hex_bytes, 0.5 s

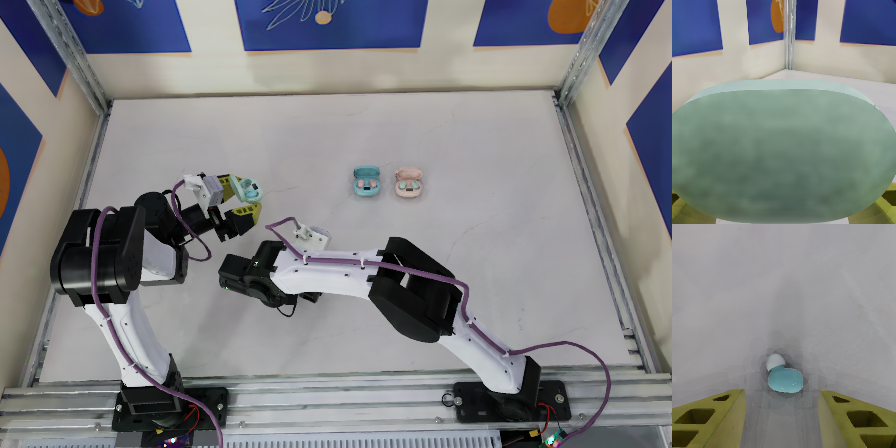R -60 923 439, 30 76 58, 90 -2 -44, 37. L -181 821 547, 87 1 50, 50 -2 -87, 58. Camera 959, -1 86 51, 100 2 0

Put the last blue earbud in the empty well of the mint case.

7F98008057FA80280698E8008008008008008007DE
